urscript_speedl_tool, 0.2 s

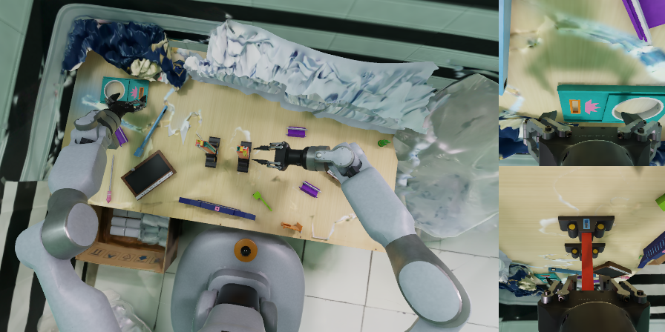R 11 848 93, -85 51 12, -14 -1 -99, 34. L -462 960 341, 6 71 70, -100 0 9, 102. Camera 987, -1 100 6, 100 1 0

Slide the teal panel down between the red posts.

speedl(in_tool([0.000, 0.000, 0.000, 0.00, 0.00, 0.00]), a=5) # right
rq_move(170) # right
speedl(in_tool([0.001, -0.002, 0.045, 0.00, 0.00, 0.00]), a=5) # left
rq_move(0) # left
